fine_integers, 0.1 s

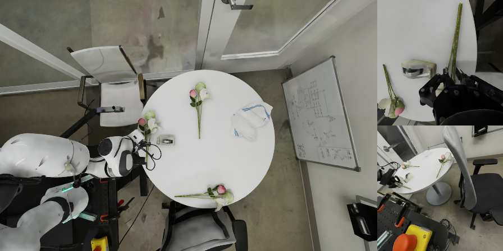R 357 264 29, 22 -2 -97, -97 8 -22, 30. Camera 622 292 961, 0 7 -100, 100 -8 0
35686,26402,2893,-20148,21960,-2523,3039

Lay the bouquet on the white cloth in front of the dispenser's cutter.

35508,26289,3227,-20075,22005,-2479,6020
